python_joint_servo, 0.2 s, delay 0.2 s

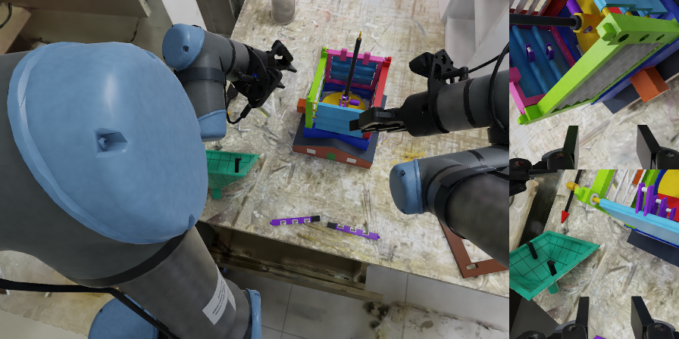R joints -68 -101 -131 -9 126 13, 464 -47 275, 13 69 -71, 35 -71 -62, 30. L joints -74 -106 -127 -15 55 -219, 590 135 246, 47 -46 -76, -55 52 -65, 42. Camera 91 7 885, 36 21 -91, 23 -96 -13
right.servo_j([-1.194, -1.767, -2.286, -0.166, 2.205, 0.232])
right.gripper.move(0.030)
left.servo_j([-1.291, -1.844, -2.211, -0.253, 0.963, -3.815])
left.gripper.move(0.042)

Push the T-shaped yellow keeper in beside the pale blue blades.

right.servo_j([-1.183, -1.774, -2.285, -0.156, 2.212, 0.283])
right.gripper.move(0.029)
left.servo_j([-1.283, -1.880, -2.153, -0.314, 1.001, -3.711])
